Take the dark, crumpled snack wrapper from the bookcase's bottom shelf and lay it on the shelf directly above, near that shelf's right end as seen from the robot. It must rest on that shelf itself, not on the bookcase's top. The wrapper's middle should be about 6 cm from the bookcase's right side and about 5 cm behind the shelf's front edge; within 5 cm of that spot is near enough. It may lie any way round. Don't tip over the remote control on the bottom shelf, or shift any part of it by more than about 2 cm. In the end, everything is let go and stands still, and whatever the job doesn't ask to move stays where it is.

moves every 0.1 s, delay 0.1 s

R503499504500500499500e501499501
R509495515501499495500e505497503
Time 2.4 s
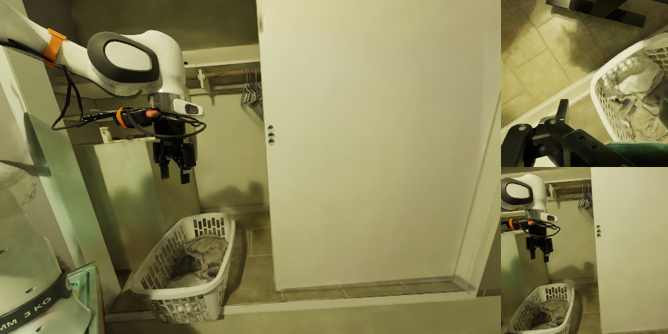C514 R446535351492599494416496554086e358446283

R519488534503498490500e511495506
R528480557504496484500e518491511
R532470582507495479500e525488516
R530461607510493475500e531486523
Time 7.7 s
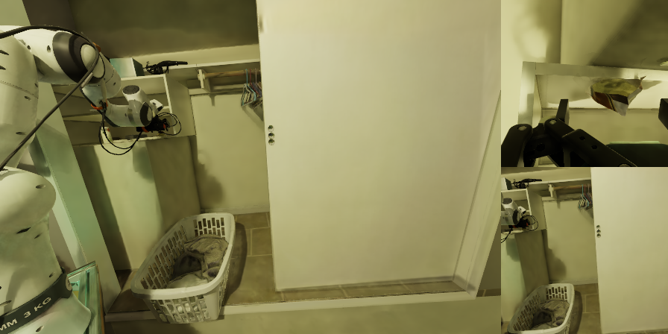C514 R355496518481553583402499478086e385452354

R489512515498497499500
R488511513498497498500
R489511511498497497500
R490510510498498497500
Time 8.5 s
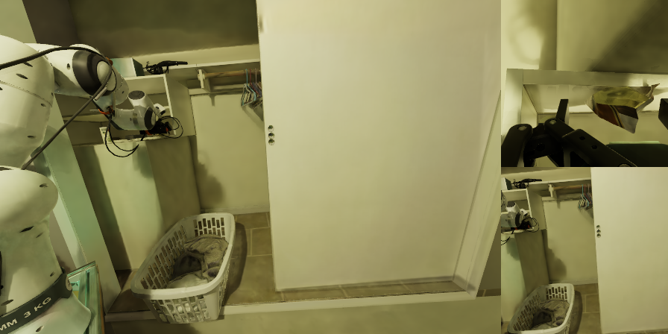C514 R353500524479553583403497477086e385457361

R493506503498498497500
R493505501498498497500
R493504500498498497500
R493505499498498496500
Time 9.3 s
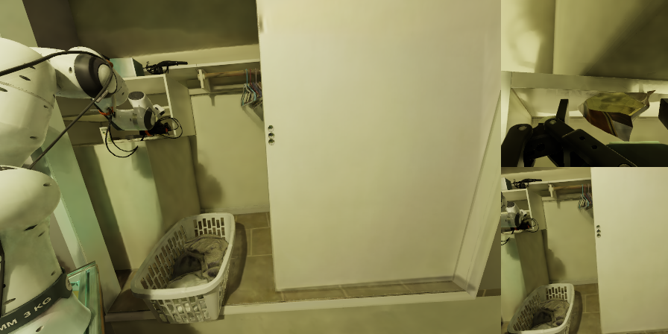C514 R351501525479555581403499476086e384457362

hold
hold
hold
hold
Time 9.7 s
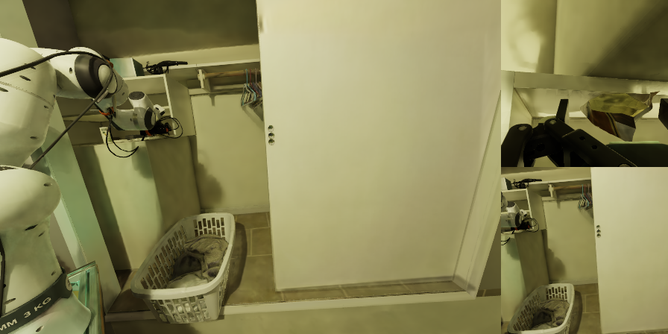C514 R352501525480555581403500476086e384458362

hold
R499500499500500501460
R499500499500500500460
R499500499500500500460
R499500499500500500460
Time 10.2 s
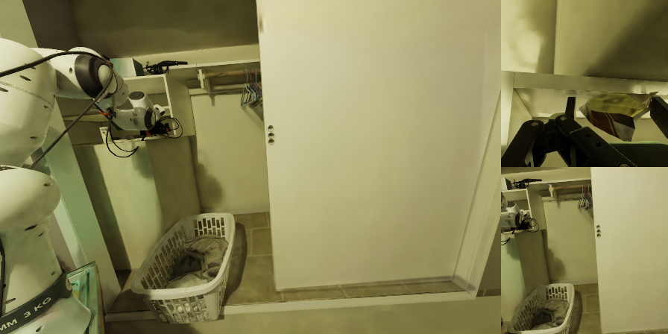C514 R352501525480555581403500476072e384458362

R500500499500500500460
R500500499500500500460
R501500499500500500460
hold
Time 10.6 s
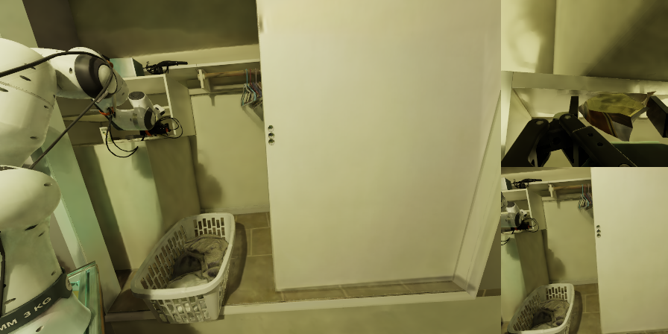C514 R351501525480555581403500476068e384458362

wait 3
R500491497500502500490
R500482495
R500467487500506500490
R500455479500509501490
R501450464500513501490
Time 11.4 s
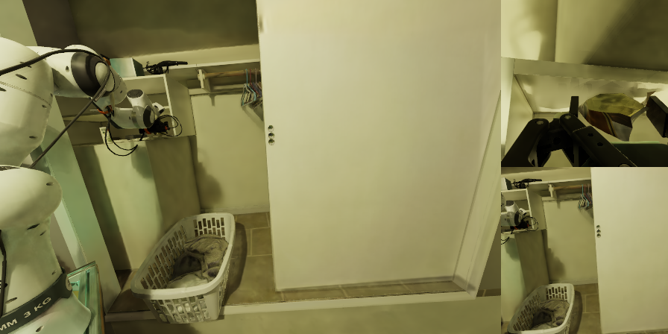C514 R351497524481554582403500477068e382456360

R502450451500516500490
R504454440500517500490
R506458434500518501490
R508456437500517502490
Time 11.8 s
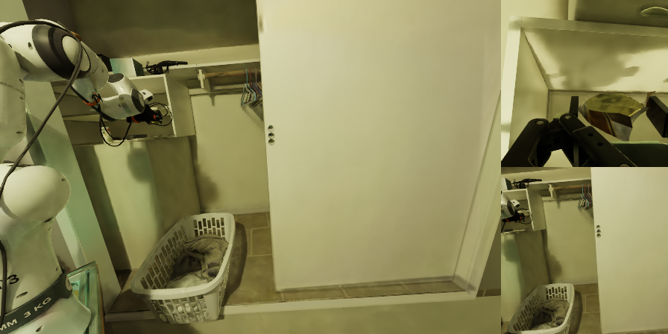C514 R350480515492552585400501490068e378449349

R509454441501517502490
R510448455501516501490
R510444467502516500490
R511440484502515500490
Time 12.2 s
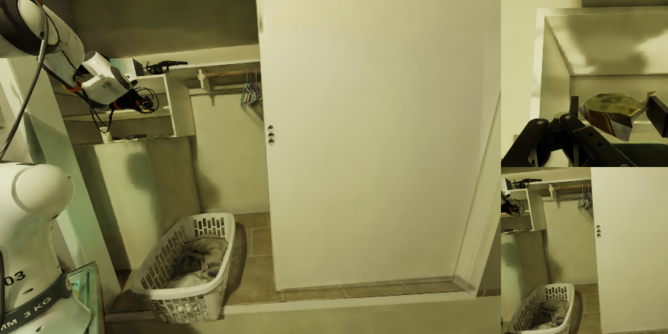C514 R352461499506551586400500507068e378442334

R512437498503514500490
R508455505503510500490
R504475508503507499490
R500493510502504499490
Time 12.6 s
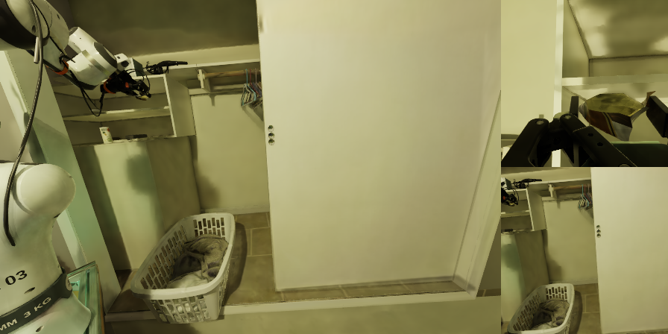C514 R355445496514550585401500516068e378441331

R499501510501503499490
R498502509501503499490
R499500507502503500490
R498499505502502500490
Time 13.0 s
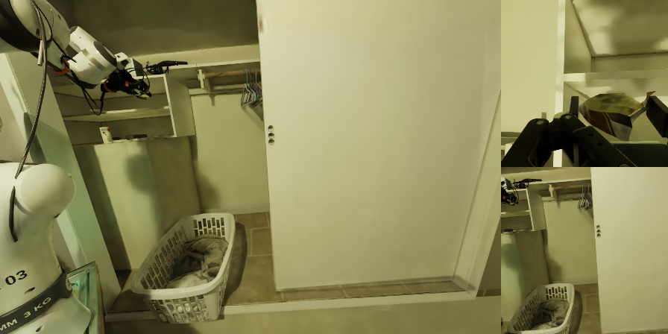C514 R355446497515550585402500518068e378442332

R499499503
R500498501
R502499500
R502499499
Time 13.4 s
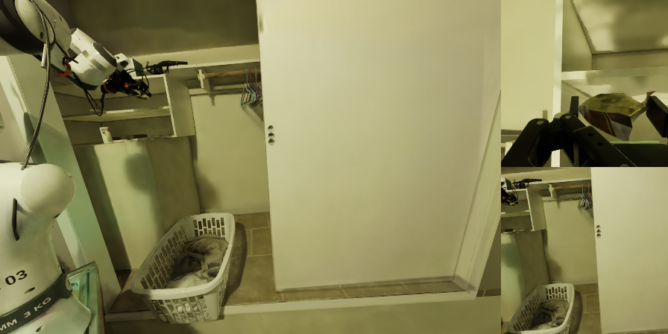C514 R354445499516549586402500519068e377442334

R502500499
hold
hold
hold
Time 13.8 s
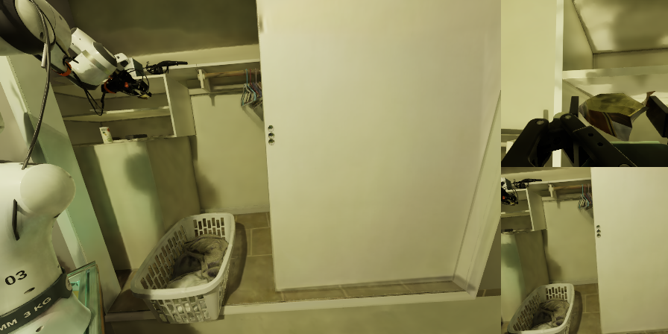C514 R355445499517549586402500519068e377442334

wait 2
R502501514
R505501529
R505501537
R505504547
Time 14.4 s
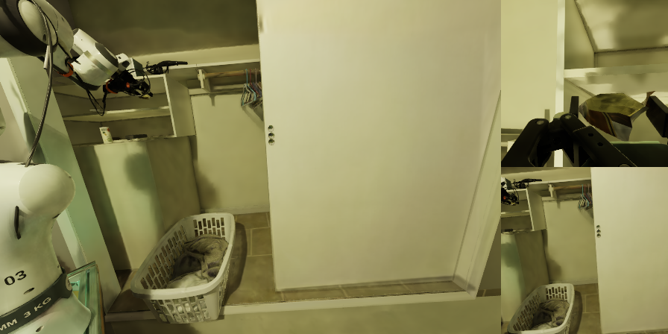C514 R356445501517548586402499520067e377443336

R503506552
R501506549
R499508547
R498508542
